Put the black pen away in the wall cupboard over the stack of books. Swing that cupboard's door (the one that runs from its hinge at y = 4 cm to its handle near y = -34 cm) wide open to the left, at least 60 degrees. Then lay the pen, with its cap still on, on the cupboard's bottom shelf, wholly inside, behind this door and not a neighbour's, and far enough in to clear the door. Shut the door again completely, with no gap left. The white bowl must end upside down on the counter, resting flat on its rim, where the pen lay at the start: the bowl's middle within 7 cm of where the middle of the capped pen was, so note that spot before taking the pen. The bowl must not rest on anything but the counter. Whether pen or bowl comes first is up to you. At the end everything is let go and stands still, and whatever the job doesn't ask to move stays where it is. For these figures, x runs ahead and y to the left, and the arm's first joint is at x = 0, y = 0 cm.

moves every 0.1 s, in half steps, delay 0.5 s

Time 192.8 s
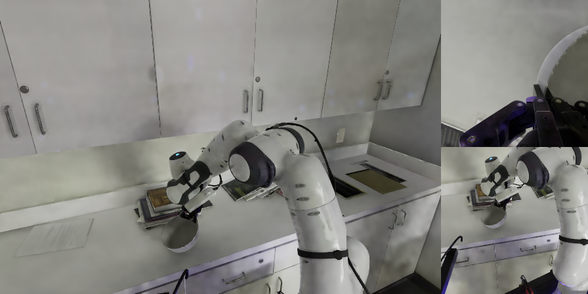C521 R476679491522595521429531437003e531560398

R574436518541494460497
R572436520541494460497
R569438521543492460497
R567438521545492463497
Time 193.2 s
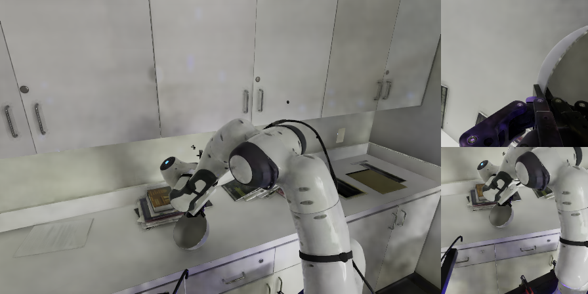C521 R484674493537585536439552441003e530558393

R561440522547492463497
R559442522546492465497
R555444523548490465497
R550446526550488466497
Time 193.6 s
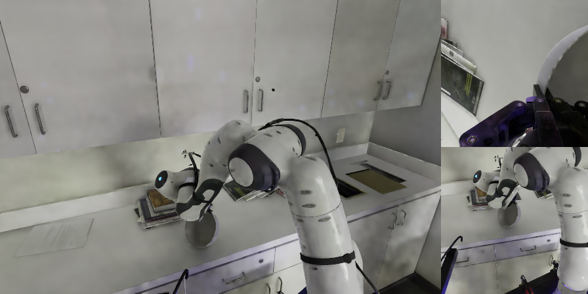C521 R492670495550568553455573449003e529557390

R546450528552488468497
R540452527552486468497
R536456528553486470497
R532458528553484470497
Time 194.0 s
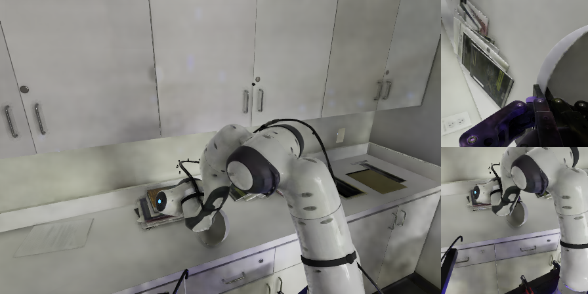C521 R500667496556547568472588462003e527557387

R526462529555482471497
R522466528557482473497
R518474527559480473497
R512480526559478475497
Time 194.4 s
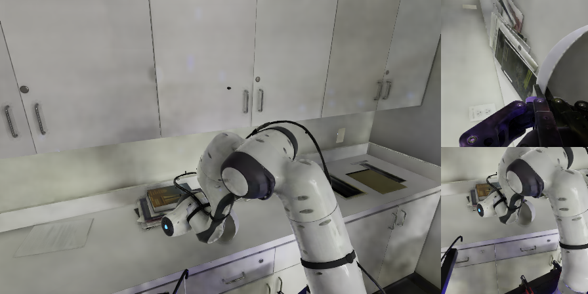C521 R506665498556523580489597480003e522560386

R508488526559478475497
R502492525556476477497
R492488525547480483497
R480486525534484489497
